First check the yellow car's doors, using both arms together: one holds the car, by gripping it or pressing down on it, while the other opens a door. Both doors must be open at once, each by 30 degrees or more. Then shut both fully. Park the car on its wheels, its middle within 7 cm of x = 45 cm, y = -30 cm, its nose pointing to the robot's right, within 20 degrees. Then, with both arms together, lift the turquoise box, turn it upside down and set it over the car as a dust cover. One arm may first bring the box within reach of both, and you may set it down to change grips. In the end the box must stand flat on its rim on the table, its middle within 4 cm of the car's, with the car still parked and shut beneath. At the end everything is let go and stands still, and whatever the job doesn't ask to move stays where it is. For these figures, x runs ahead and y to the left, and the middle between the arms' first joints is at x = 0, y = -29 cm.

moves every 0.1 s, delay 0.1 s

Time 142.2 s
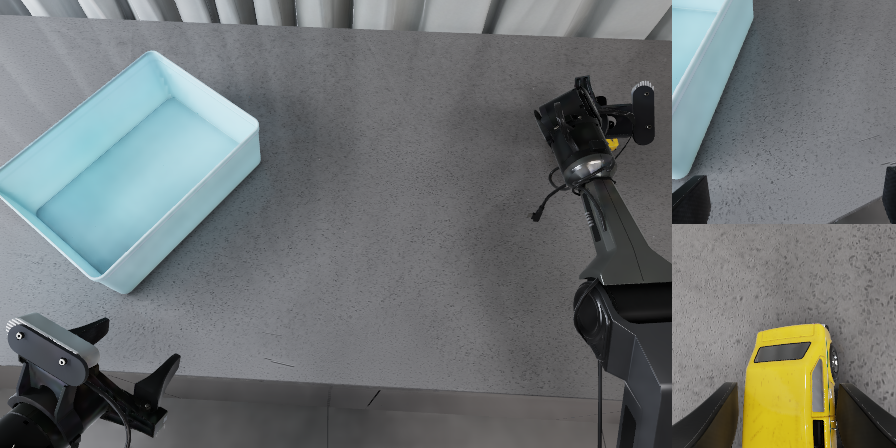C565 R608664369556573538505543410051 L450632276532563570591499459088

R499501501500500501491
R499501500500500501482
R499500499500500500491
R499500499500500500491
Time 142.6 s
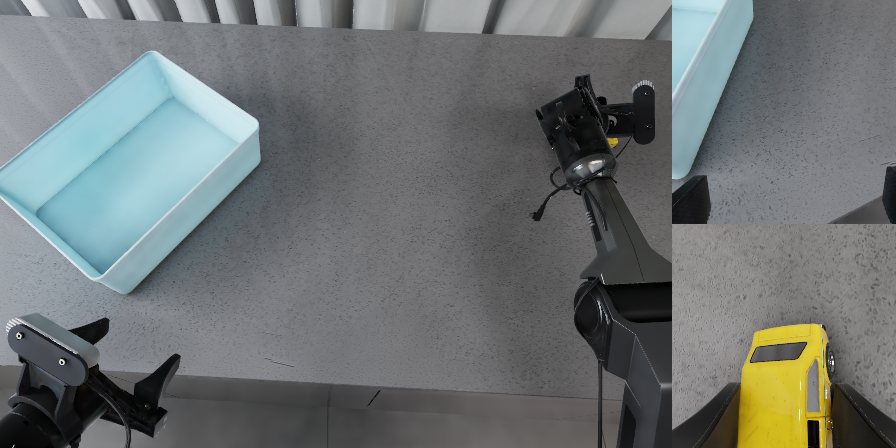C565 R608664370555574539505544410046 L450632276532563570591499459088

R499500499500500500491
hold
hold
hold
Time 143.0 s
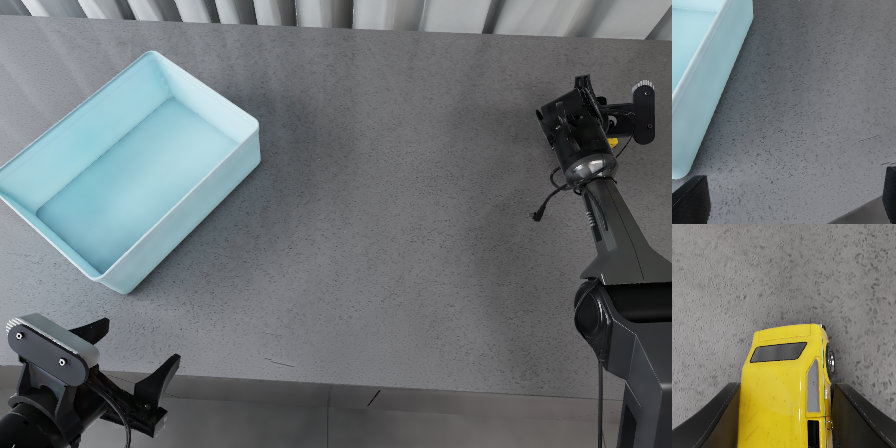C565 R608664370555574539505544410046 L450632276532563570591499459088

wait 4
R500498499
R501495499
R499489498499499500490
R497482497499498500490
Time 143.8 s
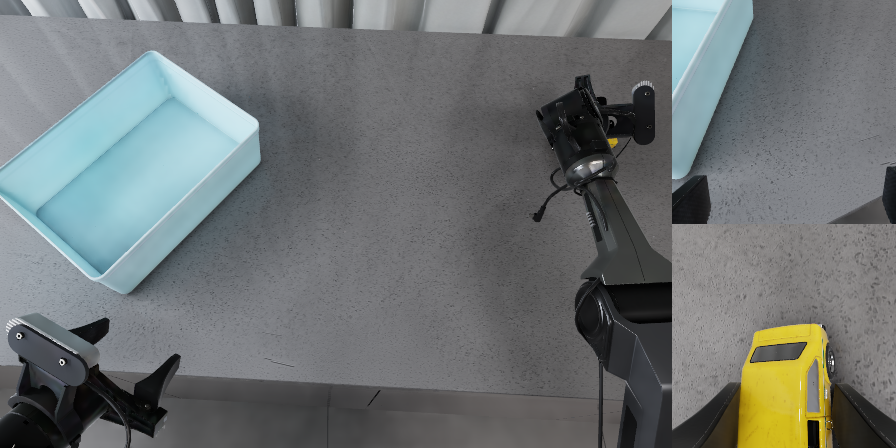C565 R608664370555574539505544410046 L450632276532563570591499459088

R489471494497494501490
R483460492497490501490
R474452488497484501490
R468449486496479501490
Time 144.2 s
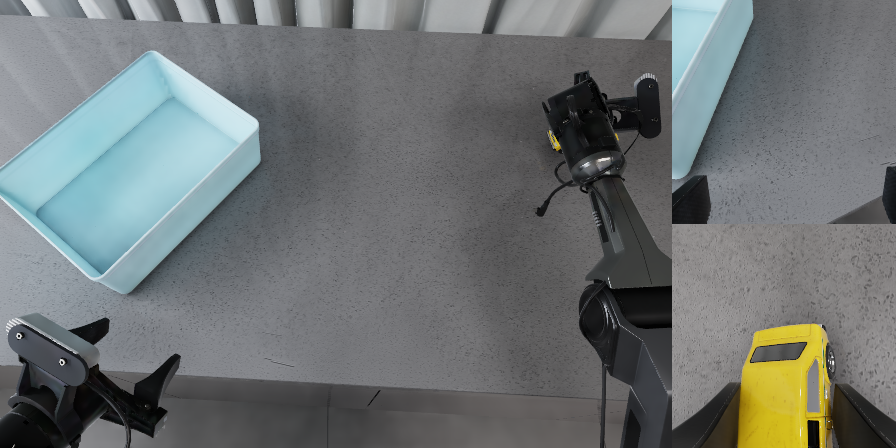C565 R605659367551576539510540409046 L450632276532563570591499459088

R464455482495476501490
R463460481494475501490
R463467479494475501490
R462470480495475501490
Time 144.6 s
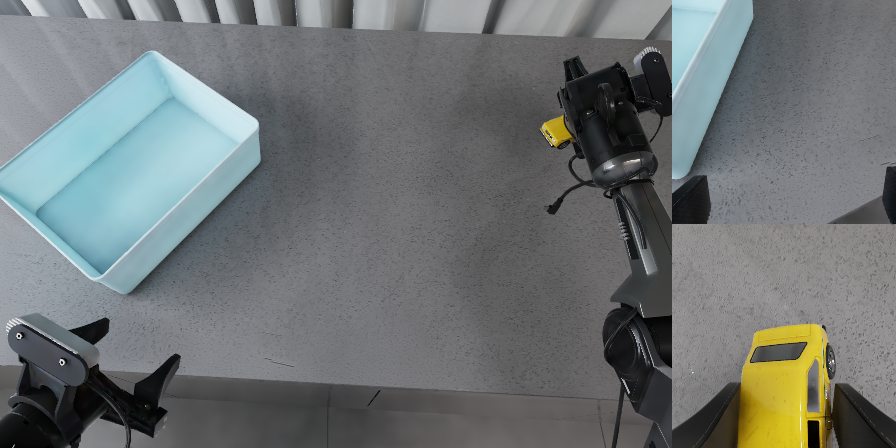C565 R594645362540580545532535412046 L450632276532563570591499459088

R462474479495474500490
R462476479496474500490
R462480478496474501490
R462482479496474501490
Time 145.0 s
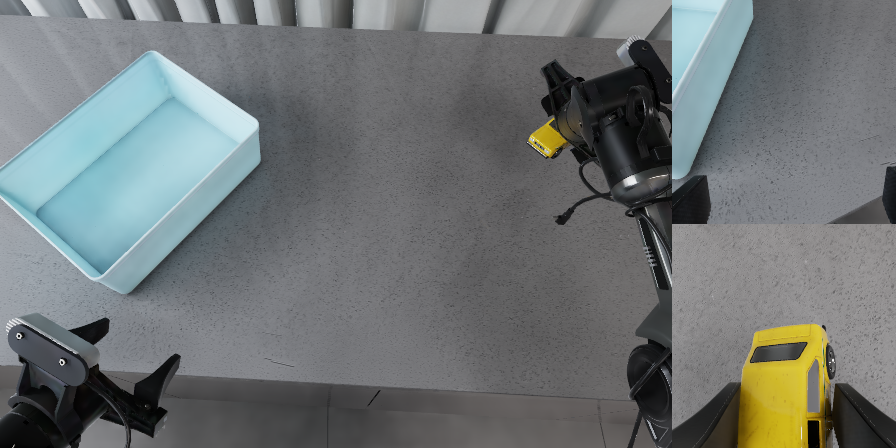C565 R585637355529583548552529419046 L450632276532563570591499459088

R461486479497473502490
R461488479497473502490
R461491479497473502490
R460492481498473502490
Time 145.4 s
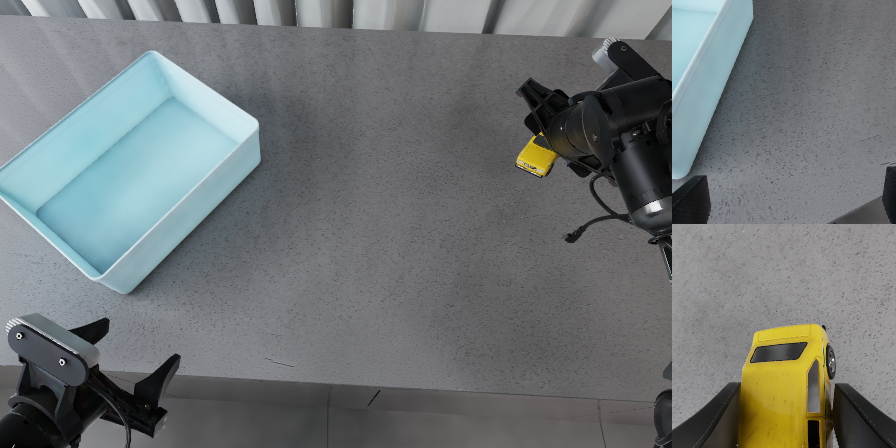C565 R573632345514586549574524437046 L450632276532563570591499459088

R460495481498473502490
R460497480498473503490
R459500480498473503490
R459501481498474504490
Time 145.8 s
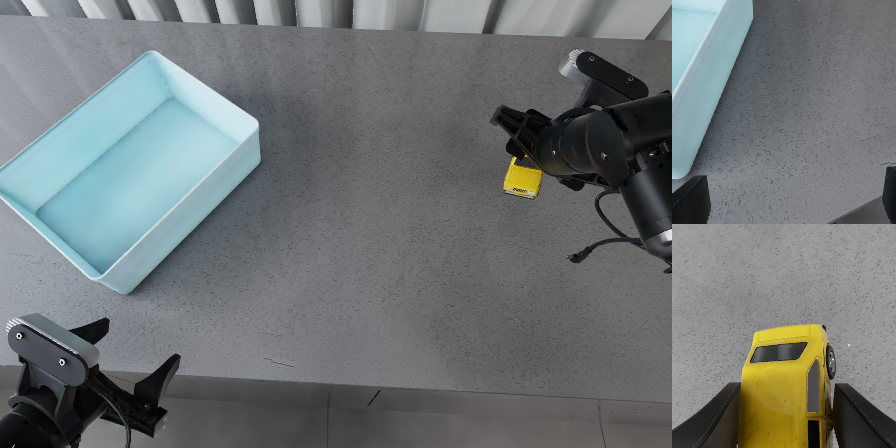C565 R564630337502588547589521459046 L450632276532563570591499459088

R468501489499482504490
R470502491499483505490
R471503491499484505490
R470503490499483505490
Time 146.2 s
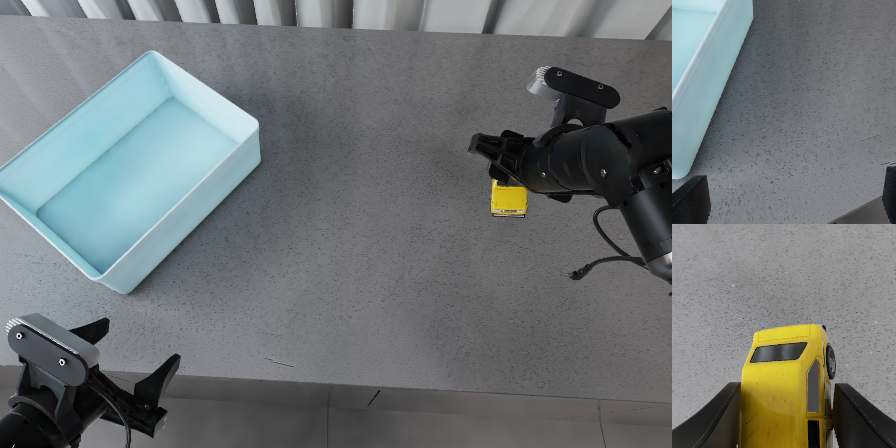C565 R557630331493589545596519478046 L450632276532563570591499459088

R475502495499488505490
R476502496499489506490
R477503497499491506490
R478503496499491506490
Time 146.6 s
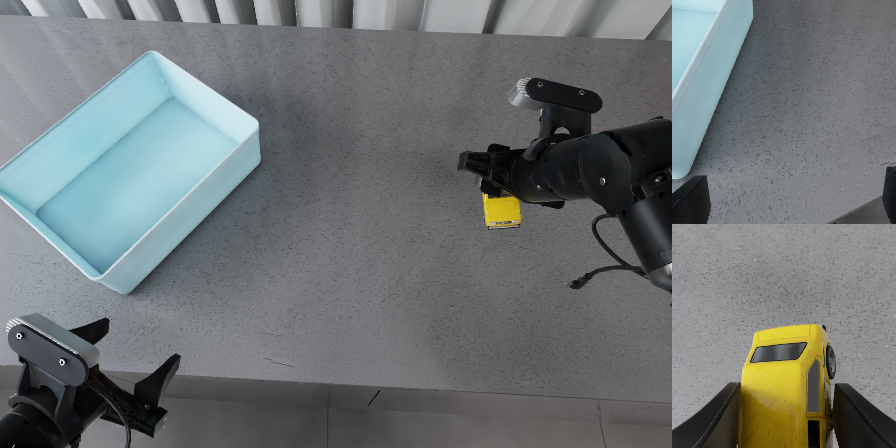C565 R553630328488590542598518490046 L450632276532563570591499459088

R478503497499491506490
R478503498499492506490
R478502498499492506490
R478503497499492506490
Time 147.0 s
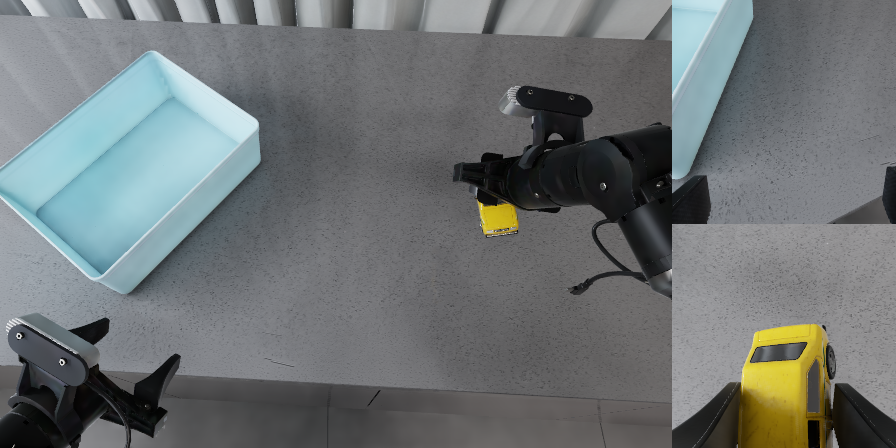C565 R551631326485590541598518497046 L450632276532563570591499459088

R480502499499494507490
R482502501499496507490
R483501503499497507490
R484501503499498506490
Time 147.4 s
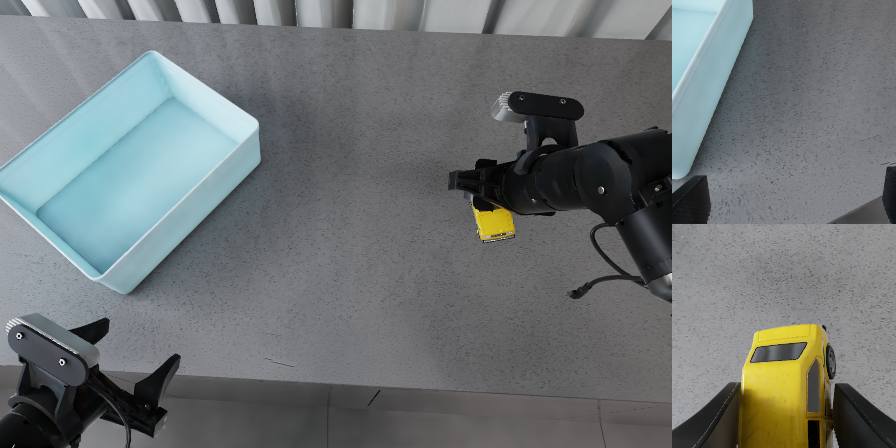C565 R549631324483590539598518501046 L450632276532563570591499459088

R484501503499498506490
R485501503499498507490
R487501504499499506490
R490501504500499504490
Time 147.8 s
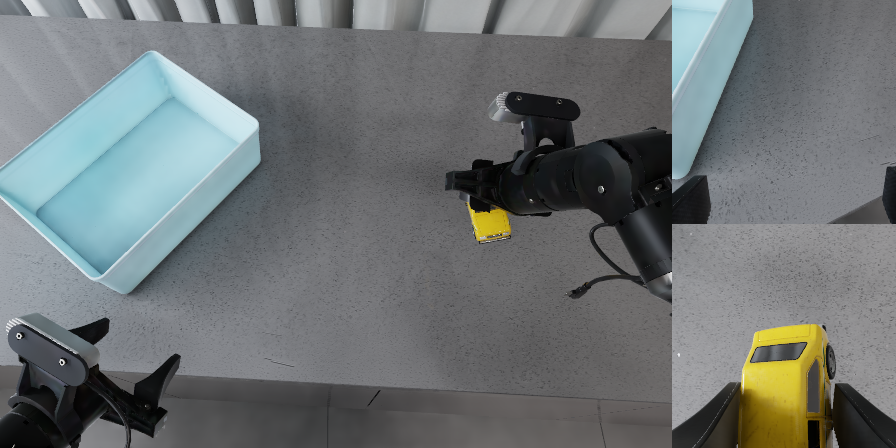C565 R548631324481590539598520502046 L450632276532563570591499459088

R494500504
R497499503
R499499502
hold
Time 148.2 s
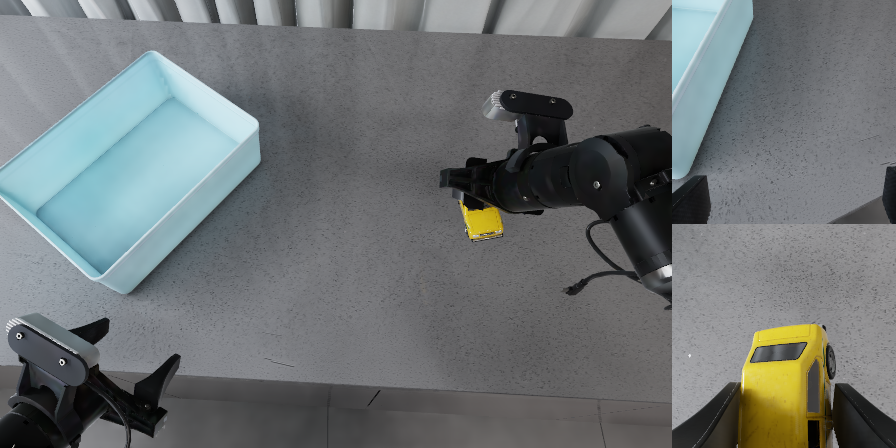C565 R545632325477590538597523503046 L450632276532563570591499459088

hold
hold
hold
R491503492499492500490
R481506483499484501490
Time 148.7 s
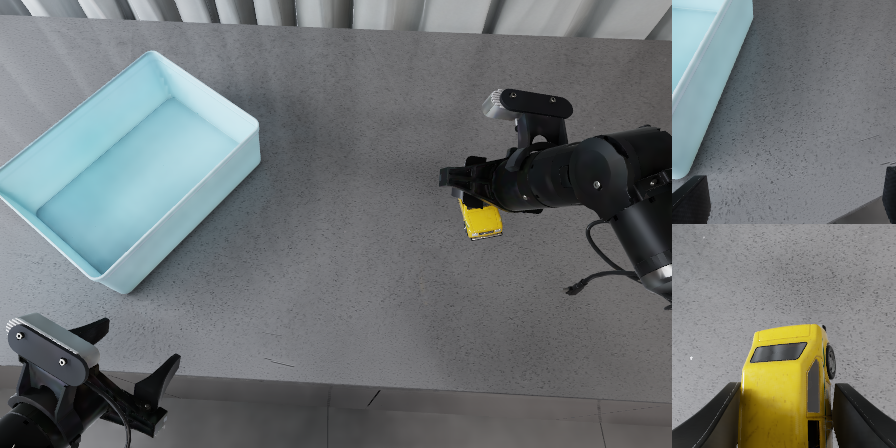C565 R545631325477589538597524503046 L450632276532563570591499459088

R474509476498478501490
R472510473498476502490
R472509473498475502490
R472510472498475503490
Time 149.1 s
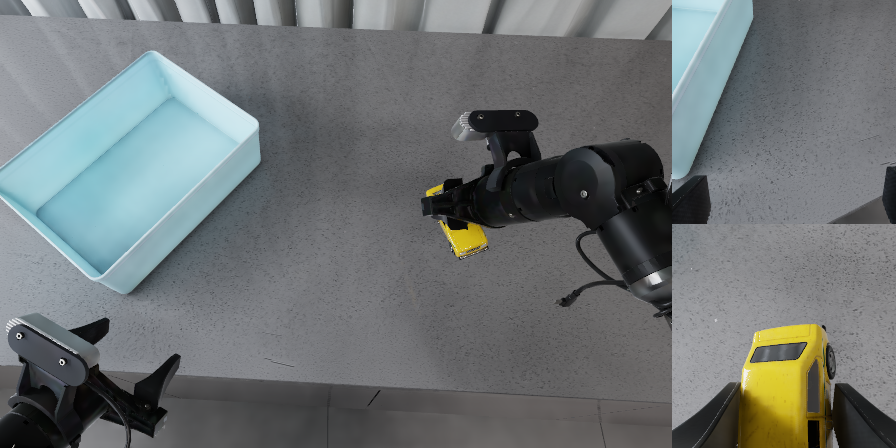C565 R537635319468590531594525525046 L450632276532563570591499459088

R472512472498475503490
R472513470497475504490
R471514470497475505490
R471516470496475505490
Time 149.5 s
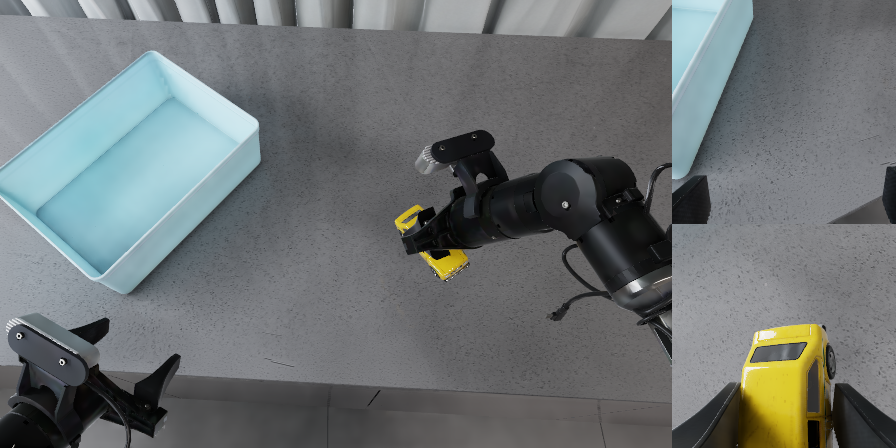C565 R529638312458589521582527550046 L450632276532563570591499459088

R471518469495476506490
R471521468494476506490
R471522467493475507490
R471522467493475508490
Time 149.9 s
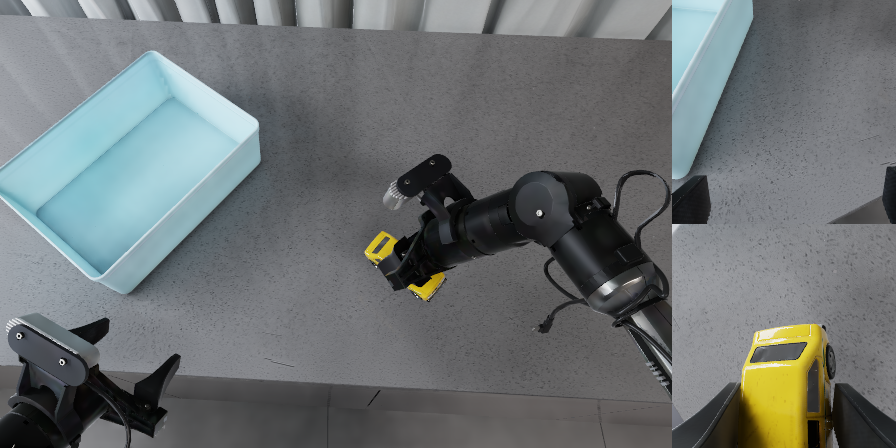C565 R520643305450586508565531569046 L450632276532563570591499459088

R471523466493475509490
R471523464492475510490
R471524463491476511490
R473522465490478511490
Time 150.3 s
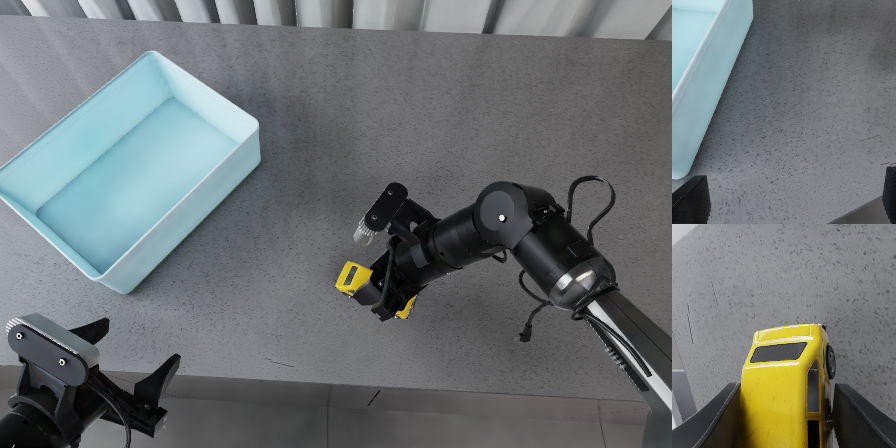C565 R511651298444583493542535583046 L450632276532563570591499459088

R480515470491484509490
R484512473491487508490
R487510474491489507490
R488510475491490506490
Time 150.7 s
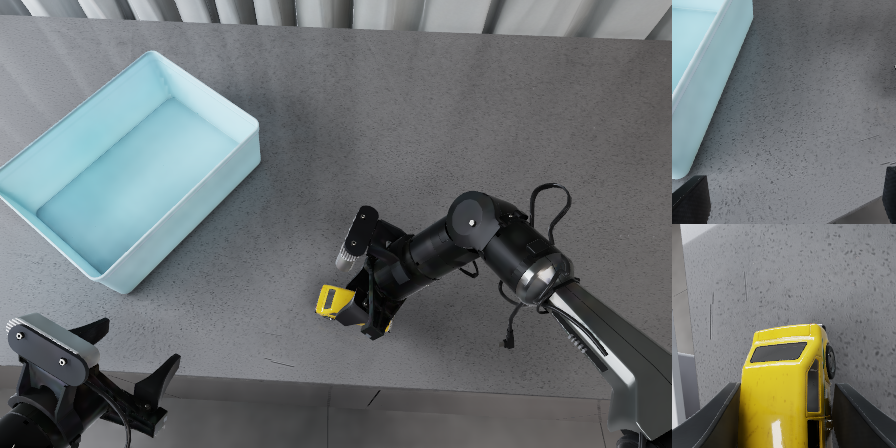C565 R505658294440579483525539589046 L450632276532563570591499459088

R491505477491492505490
R493504479491494505490
R495503480491495504490
R495504480491496504490
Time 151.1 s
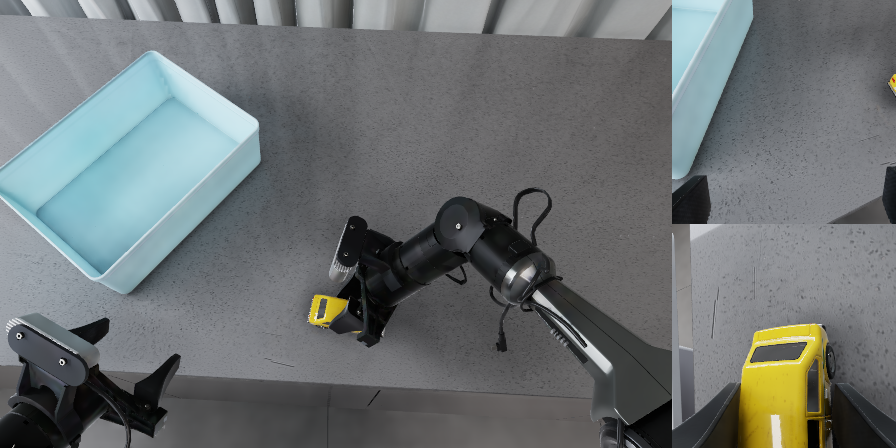C565 R502661292440577479519539590046 L450632276532563570591499459088

R496502480491496504490
R497502481491497504490
R497502481490497503490
R498500481490497503490
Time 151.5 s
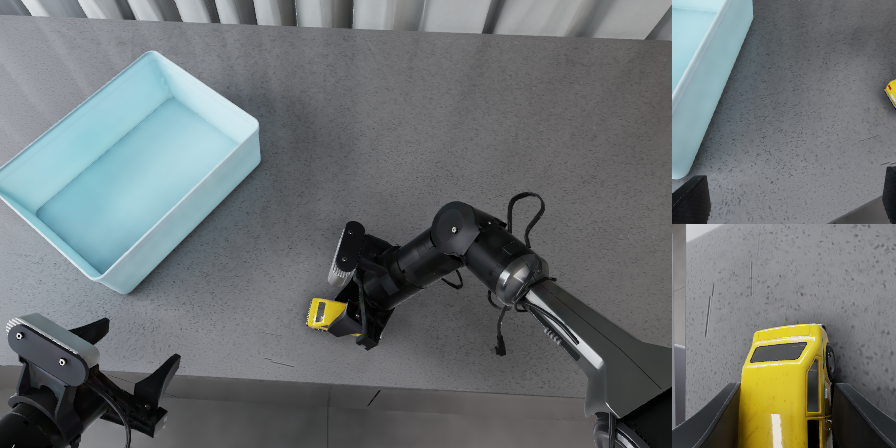C565 R502664292439577479518539590046 L450632276532563570591499459088

R498500481490497503490
R498500481491497502490
R499500481490497502490
R499500481490497502490
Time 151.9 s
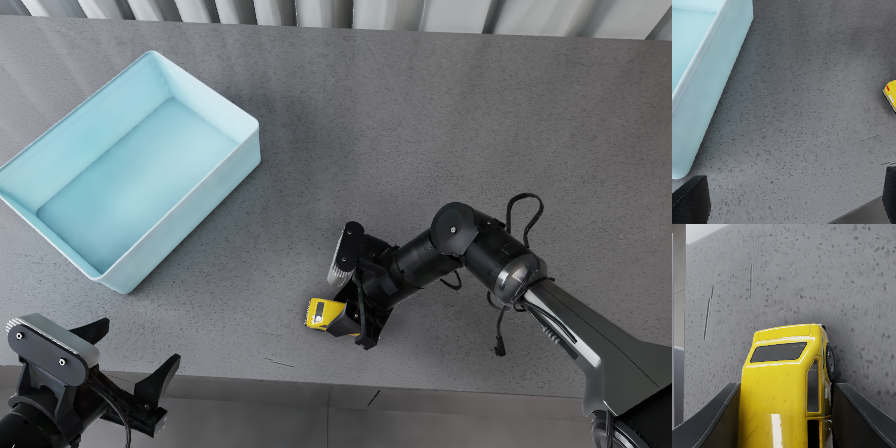C565 R501664292439576479517539590046 L450632276532563570591499459088

R500500481490497502490
R499500481490497502490
R499500481490497502490
R500500481491497501490
R501500482492497501490
R502499485494497500490
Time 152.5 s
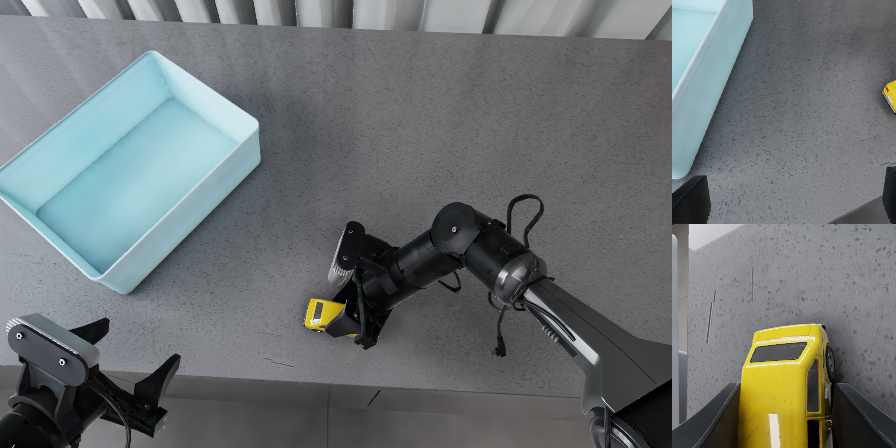C565 R501664291437574477517542589046 L450632276532563570591499459088

R502499488495497500490
R502500490496497500490
R501500491497497500490
R501500494
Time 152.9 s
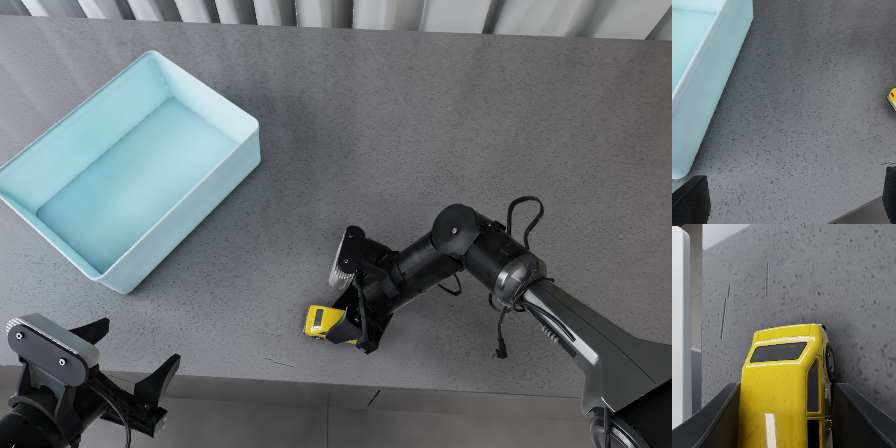C565 R501664290437573474516545588046 L450632276532563570591499459088

R501500496
R501500497
R500500498
hold
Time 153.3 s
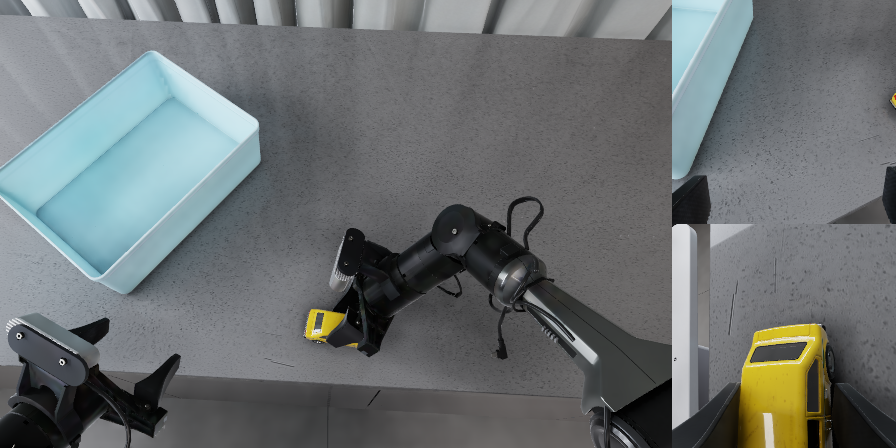C565 R501664288437573472515547587046 L450632276532563570591499459088

hold
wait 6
R500500500500500499515
R500500500500500499515
R500500500500501500511
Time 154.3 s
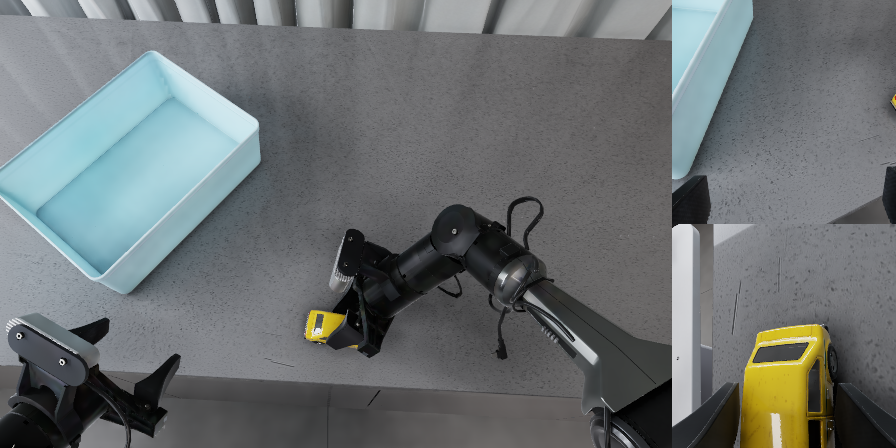C565 R501664287437572470514547587054 L450632276532563570591499459088

R500503504
R501503505
R501503505
R501503505
R501501505501502499512
R502500505501501499512
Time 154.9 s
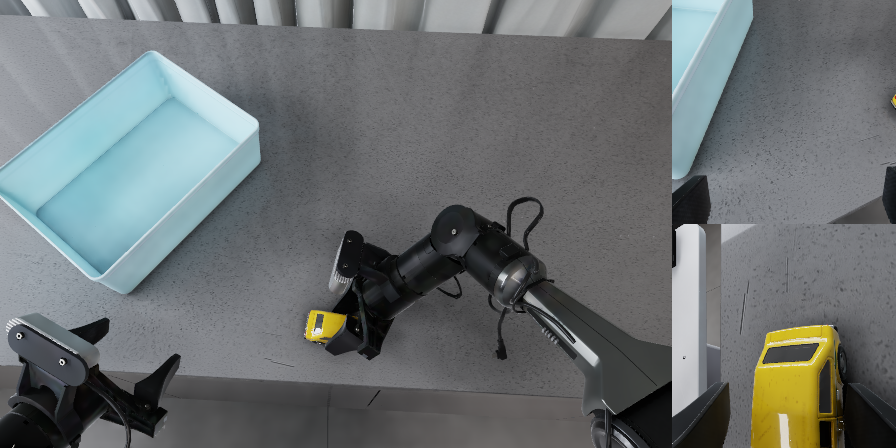C565 R501663287437572470513548587061 L450632276532563570591499459088

R505494507501502499500
R508490509501504499500
R510480511500508499500
R512470512499511498500
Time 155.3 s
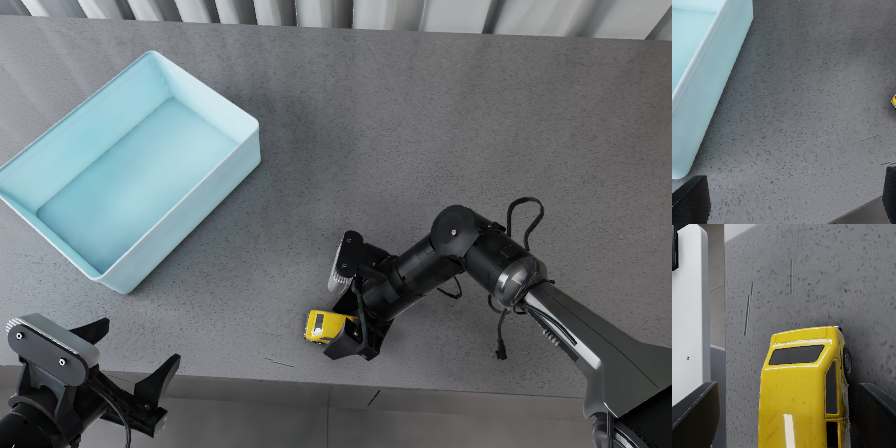C565 R501662287438572470515549586070 L450632276532563570591499459088

R509462511497516499500
R507457508496519499500
R505458507495521500500
R504460506494523500500
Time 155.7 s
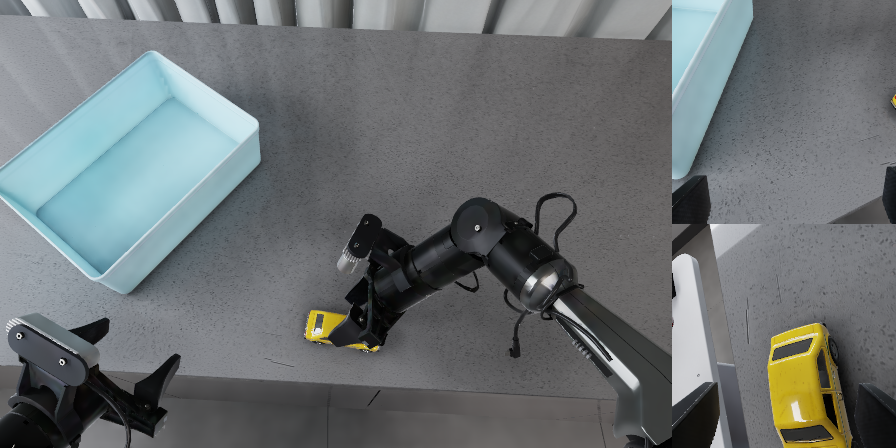C565 R504655289436573477529551581070 L450632276532563570591499459088

R504466506493524500500
R505469508492525500500
R505473510492525500500
R504475511492525500500
